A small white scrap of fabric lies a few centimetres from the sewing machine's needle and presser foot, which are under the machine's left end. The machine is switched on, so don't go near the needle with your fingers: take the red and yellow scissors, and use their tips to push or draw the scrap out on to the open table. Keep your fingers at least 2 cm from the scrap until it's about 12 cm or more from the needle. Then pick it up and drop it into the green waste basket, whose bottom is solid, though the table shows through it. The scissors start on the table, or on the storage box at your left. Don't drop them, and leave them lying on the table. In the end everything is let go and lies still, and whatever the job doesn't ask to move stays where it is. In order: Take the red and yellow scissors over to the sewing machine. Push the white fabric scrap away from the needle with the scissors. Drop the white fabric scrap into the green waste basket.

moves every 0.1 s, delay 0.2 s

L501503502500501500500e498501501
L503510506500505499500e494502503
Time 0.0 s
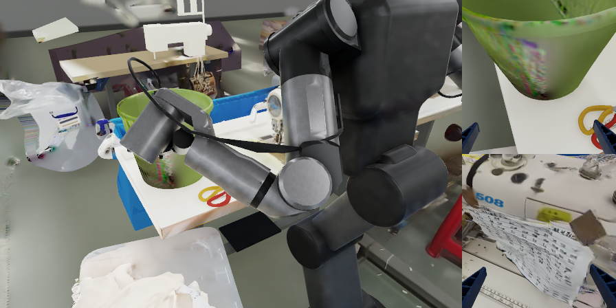C530 R629600541433560545557503582101e673570446 L455598429482557580598504520101e525575354

L507521513500510499500e488505506
L512530519500515498500e483506510
L518538523500519497500e478507513
L523542525500523498500e475507515
L528544525500525498500e474507518
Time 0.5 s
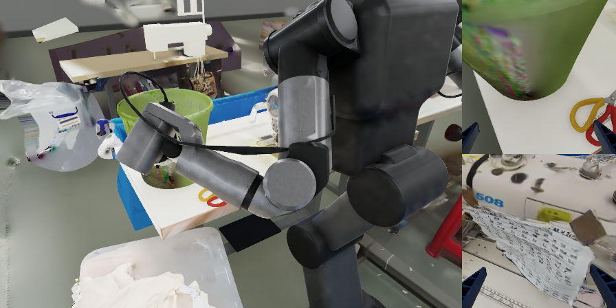C530 R629600541433560545557503582101e673570446 L460610436500558581600502498101e519577358

L532545522500526498500e473506519
L534543517500526498500e474504519
L534540511500525498500e475503519
L532536505500524499500e478502519
L528530500500521499500e481501517
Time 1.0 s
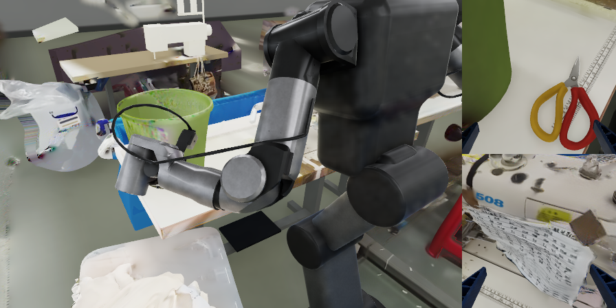C530 R629600541433560545557503582101e673570446 L477634445538558572588501452101e507580366

L522523497500517499500e484500514
L516517496500513499500e488499510
L509509497500507500500e493499506
L503503499e498500503
hold
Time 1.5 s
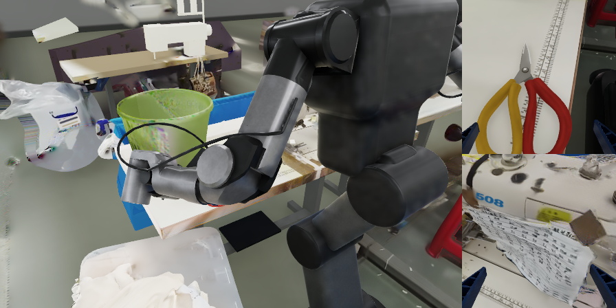C530 R629600541433560545557503582101e673570446 L487645444557557559572500430101e499580373

hold
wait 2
L500502503500503499460
L500503506501506498460
L498503507501506499460
L498504507501506499476
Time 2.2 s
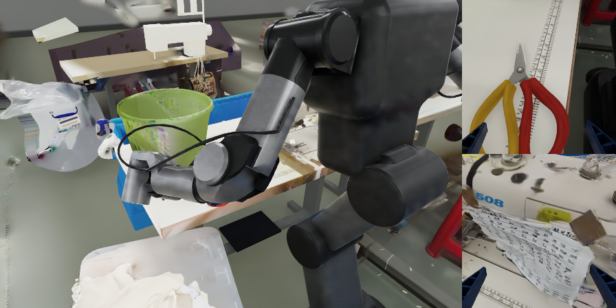C530 R629600541433560545557503582101e673570446 L488646445561556556567500426061e496579376

L498504507501506499489
L498503507501506499500
L498503507501506498500
L498504507500506498500
L499507505500503500500
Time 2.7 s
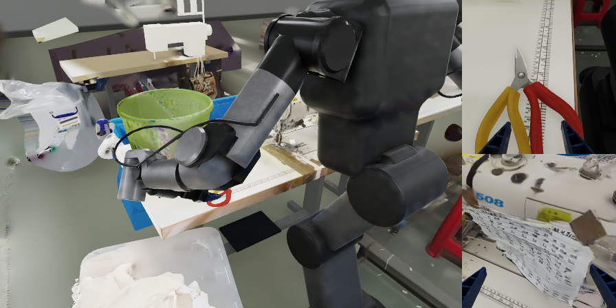C530 R629600541433560545557503582101e673570446 L488648448568553551560500420044e488577383

L500509503
L501510501e495497508
L501510503e493496509
L500506499
L499502500499500500460
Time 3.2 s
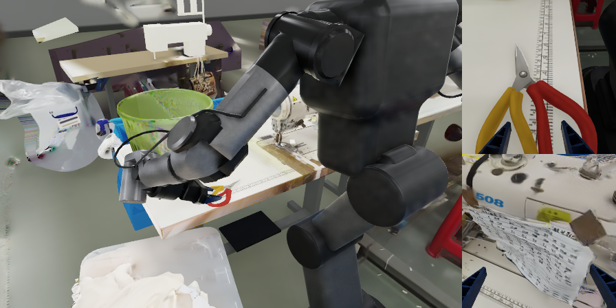C530 R629600541433560545557503582101e673570446 L488652450570553549557500418044e484575389

L498500500500500500460
L499500500500500500469
L499500501500500500470
L499500501500500500470
L501494501
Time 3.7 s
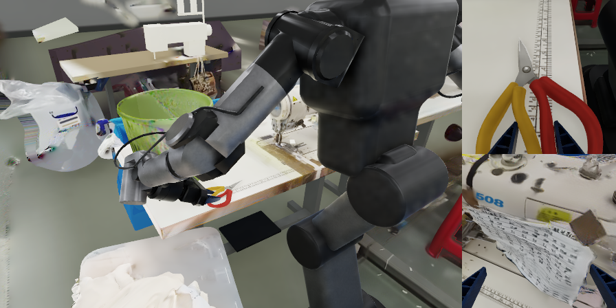C530 R629600541433560545557503582101e673570446 L488653450570553548557500418031e483574389

L503488500
L503486499
L502489499e492486487
L503489500e491484487
L506489497
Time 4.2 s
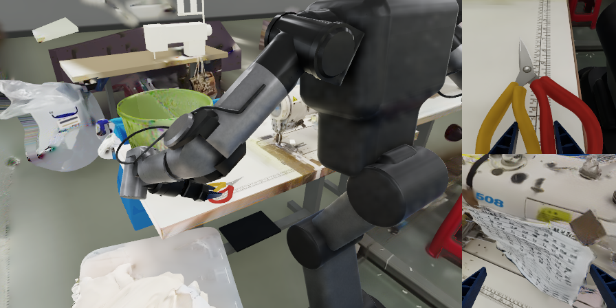C530 R629600541433560545557503582101e673570446 L489647451569552549558500418031e483572385

L507489499
L503494499
L500498499
hold
hold
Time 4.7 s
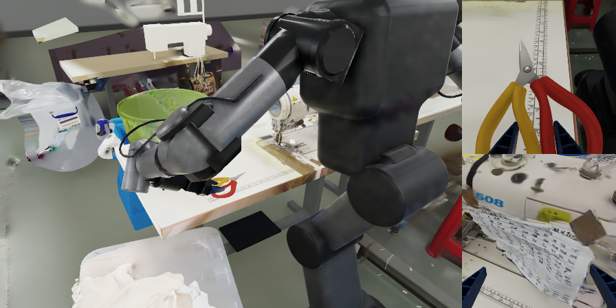C530 R629600541433560545557503582101e673570446 L491644450570553548557500418031e481568381

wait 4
L502499503501500500490e500499500
L508498512505500501490e499499499
L518496521509500501490e499498497
L528495525512499500490e499496496
L535495526512498499490e499495495
L540496522509496498490e499495495
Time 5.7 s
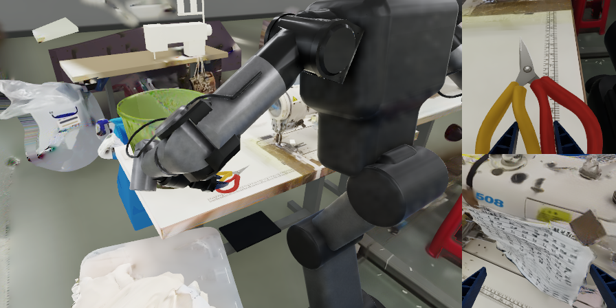C530 R629600541433560545557503582101e673570446 L497642459568547557558512420031e481567379

L542498517507493497490e499494493
L542503508502492496490e499494493
L541509498497492495490e499494494
L537512491494492496490e499494494
L531514485492493497490e499494494
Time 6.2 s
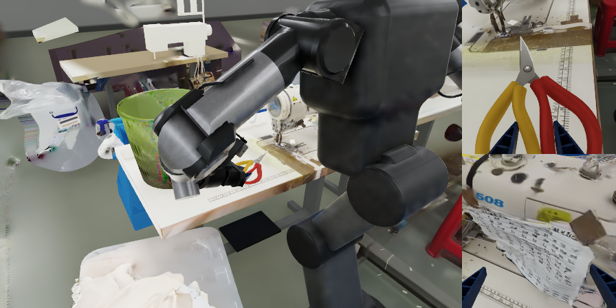C530 R629600541433560545557503582101e673570446 L517642467561538570570516430031e480564376

L525511484492495497490e499495495
L516508487494497498490e500497497
L507503494e500499499
L502501498
hold
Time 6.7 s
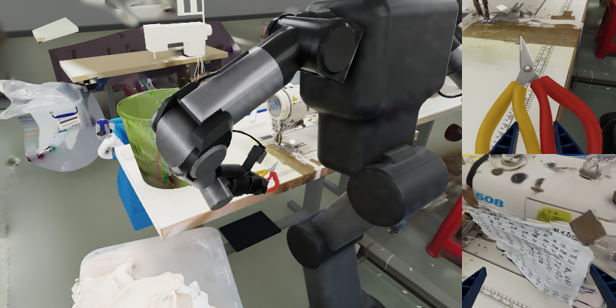C530 R629600541433560545557503582101e673570446 L527646462556543571576506436031e480562374

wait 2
L501500502e500501502
L503501509e499504505
L506501519499498500490e499507511
L509501528498497499490e498509516
L514499534498497498490e497511521
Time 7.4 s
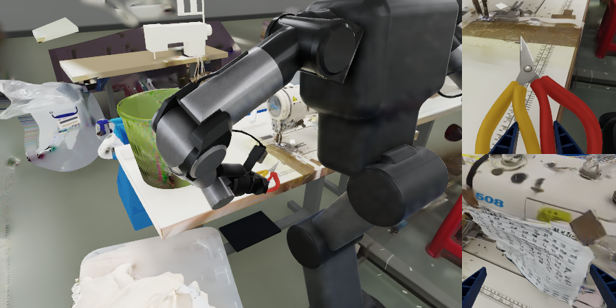C530 R629600541433560545557503582101e673570446 L527647465555545571577506437031e480563377

L517497539497496499490e497511525
L521496541496496499490e497511529
L524494542496497500490e497511534
L527492541496497500490e498509538
L530490539495497501490e499508540
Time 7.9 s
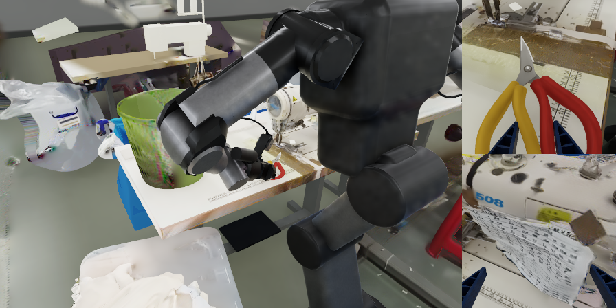C530 R629600541433560545557503582101e673570446 L535648484549550571582500443031e479568390

L531490534494497502490e500505543
L531488529495498503490e500501545
L529489523495499504490e502498545
L526490517495499505490e503496544
L523490512496499506490e505493542
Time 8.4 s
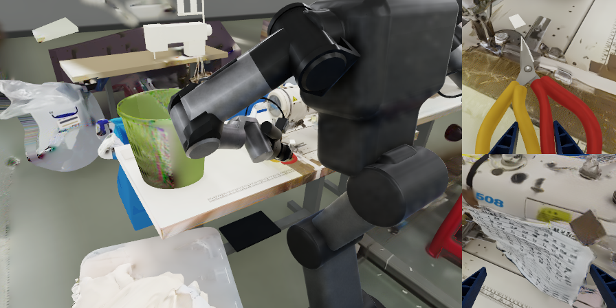C530 R629600541433560545557503582101e673570446 L549644500542560568586498449031e479570411

L519491508496500507490e506491540
L515492505497500508490e507490536
L510492503498500508490e507490532
L507493501498500507490e507490527
L504494501499499506490e506491522
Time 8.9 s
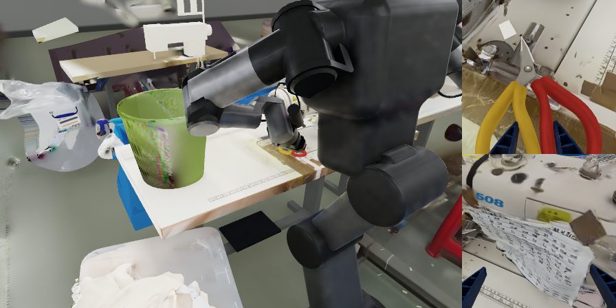C530 R629600541433560545557503582101e673570446 L557640503530571564588506452031e482566430

L503495501500500505490e505494516
L503496500500501503490e503496510
L502498501e502498505
hold
hold
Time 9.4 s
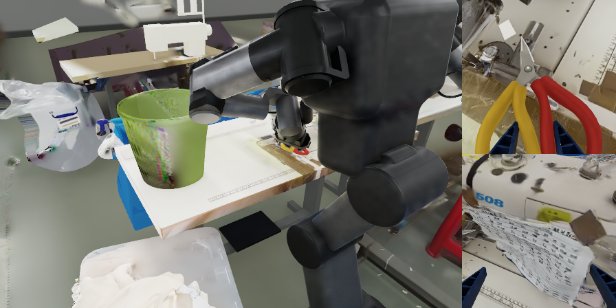C530 R629600541433560545557503582101e673570446 L558639503525573563587511452031e484564437

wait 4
L503503504500496500490
L506506508500492499490
L509507509500492498490
L507507509500492499490
L507506510500491499490
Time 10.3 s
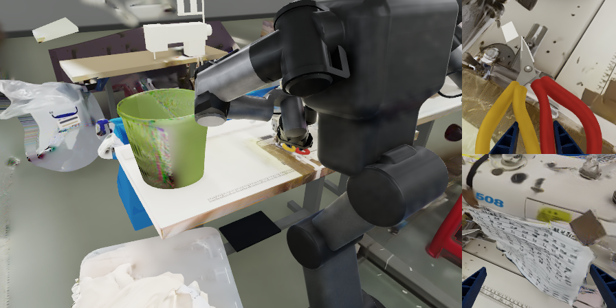C530 R629600541433560545557503582101e673570446 L560641506521573565591510460031e488567438

L508505511500490498490
L508505511500490498490
L506504507499493499490
L505504507499494500490
L505506510499492500490
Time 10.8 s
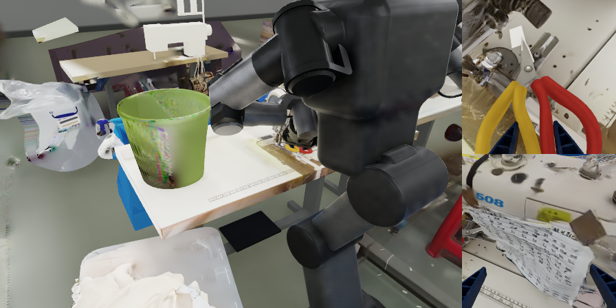C530 R629600541433560545557503582101e673570446 L564643511512573568596508474030e497574441

L506505508500493500490
L504503504499496500490
L502504502497497500490
L500503501497498500490
L499502500
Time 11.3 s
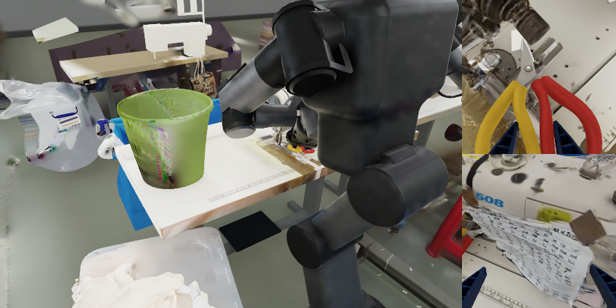C530 R629600541433560545557503582101e673570446 L566646514505575566598507484030e503576443

L500501496497503500490
L501500492495506499490
L501498491496507499490
L501497491496507500490
L502498490495507500490
